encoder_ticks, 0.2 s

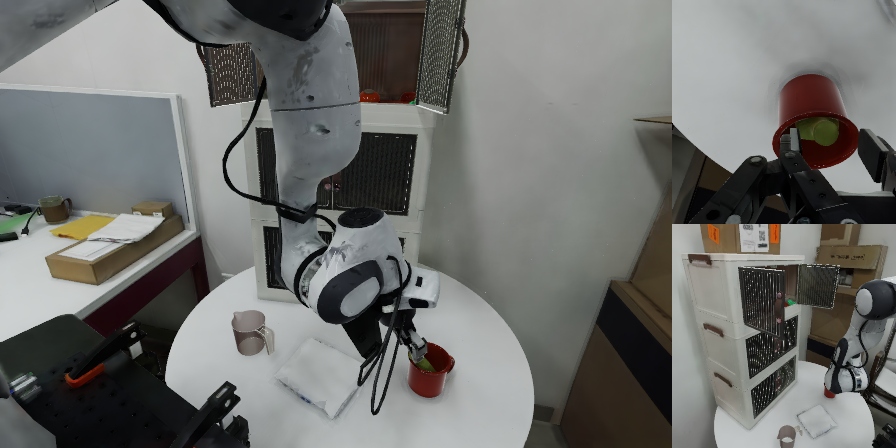R joints -16 56 -6 -120 6 199 12, 552 -243 128, 33 -23 -92, 59 81 0, 47. Camera 24 -371 624, 79 47 -40, 51 -86 2
1871,2688,1981,684,2114,4310,2187,47

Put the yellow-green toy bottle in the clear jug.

1858,2729,1985,734,2100,4304,2178,47
